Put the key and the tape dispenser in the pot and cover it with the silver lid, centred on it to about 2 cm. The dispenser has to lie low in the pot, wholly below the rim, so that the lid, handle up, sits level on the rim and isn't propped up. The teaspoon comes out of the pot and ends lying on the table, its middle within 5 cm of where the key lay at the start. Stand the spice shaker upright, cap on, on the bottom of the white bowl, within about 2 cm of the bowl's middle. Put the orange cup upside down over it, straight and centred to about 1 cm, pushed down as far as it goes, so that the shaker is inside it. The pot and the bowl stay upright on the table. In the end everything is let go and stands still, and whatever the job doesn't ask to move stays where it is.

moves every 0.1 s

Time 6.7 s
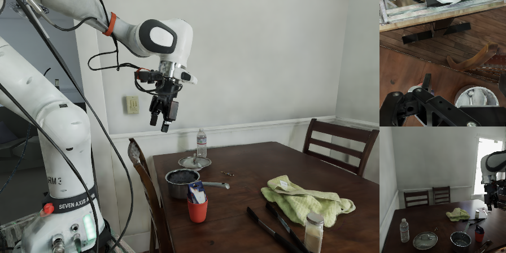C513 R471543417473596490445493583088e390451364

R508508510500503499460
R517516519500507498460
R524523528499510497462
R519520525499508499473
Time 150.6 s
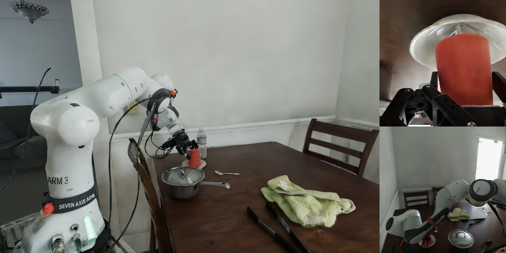C513 R504610525552569449570500572077e455510454

R499500499499500500515
R500500499499500500506
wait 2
R501499499
R501498499
R501498499
R501498499
hold
R495486503
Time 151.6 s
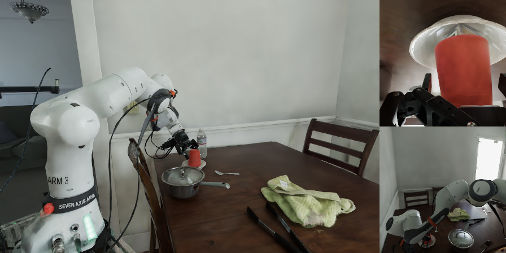C513 R504610526552569450570500572088e455510454

R490474508
R484459514
R478447518
R474437521
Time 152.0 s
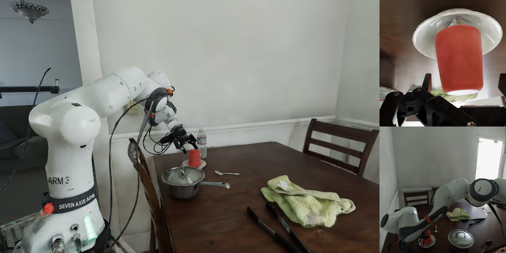C513 R500600530552568449570499571088e451509455

R473433523
R481451516
R489471508
R497489500
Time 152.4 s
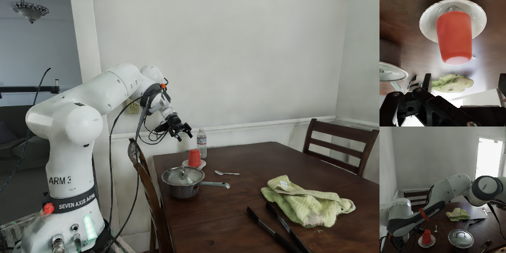C513 R494586536553568450570499572088e446505457

R502498496
R503499495
R503499496
R502499497
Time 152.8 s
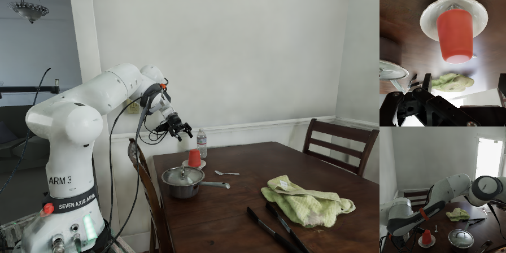C513 R494586535553568449570500572088e446506457

R501499498
hold
hold
R498500500
R498500500
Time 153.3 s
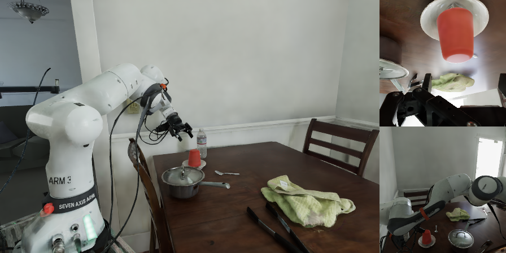C513 R495586535552568449570500572088e446506457

hold
hold
hold
hold
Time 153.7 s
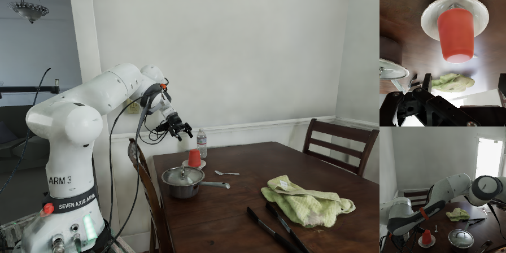C513 R494586535552568449570500572088e446505457

hold
hold
hold
hold
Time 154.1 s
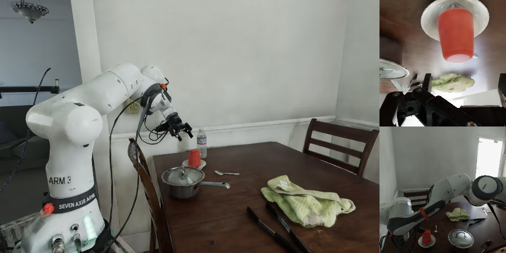C513 R494586535552568449570501572088e446505457

hold
hold
hold
hold
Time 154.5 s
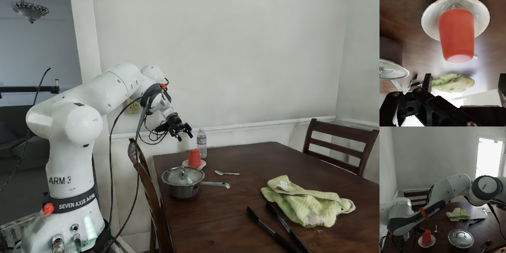C513 R494586535552568449570501572088e446505457

done
